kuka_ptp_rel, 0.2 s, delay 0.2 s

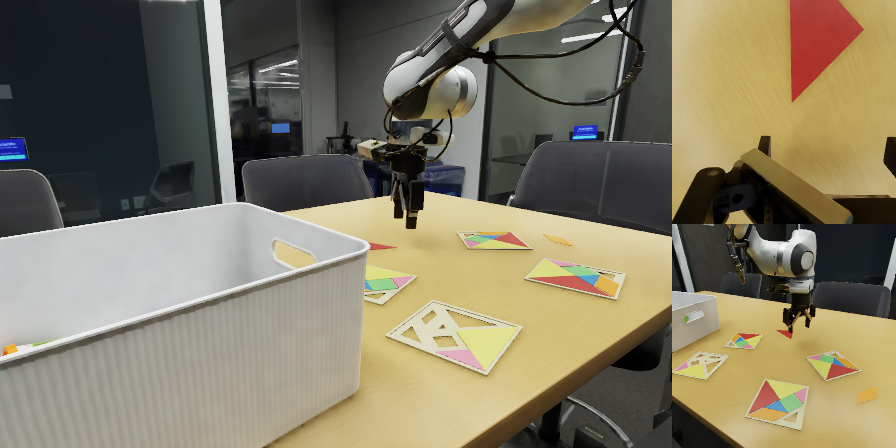R joints -10 37 13 -90 -8 126 114, 704 14 49, 2 4 -100, 94 -33 1, 85. Camera 26 535 273, 86 -45 -26, -47 -88 -2

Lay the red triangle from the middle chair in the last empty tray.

PTP_REL {A1 1.40, A2 1.91, A3 0.13, A4 2.50, A5 -0.29, A6 -0.75, A7 0.51}
GRIP(83.7)
